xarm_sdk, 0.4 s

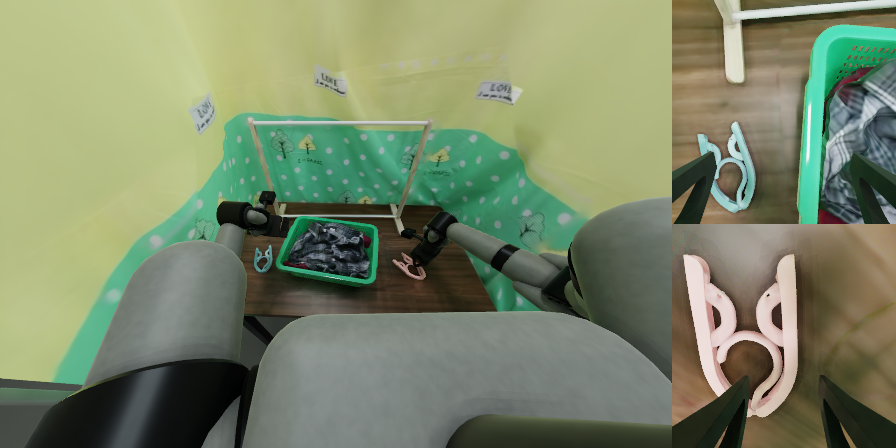R 468 -275 39, 4 4 -100, 62 -78 0, 46. L 523 271 180, 57 -8 -82, -12 -99 1, 89. Base. Camera 63 58 677, 69 -1 -72, -1 -100 0
right.set_servo_cartesian([468.0, -275.4, 38.6, -179.8, -3.2, 38.4])
right.set_gripper_position(437)
left.set_servo_cartesian([523.0, 271.4, 179.8, 179.6, -35.3, -6.7])
left.set_gripper_position(837)
base.move(0.0, 0.0, 0.0)

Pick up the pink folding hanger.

right.set_servo_cartesian([471.8, -274.1, 31.6, -180.1, -3.5, 38.6])
right.set_gripper_position(428)
left.set_gripper_position(850)
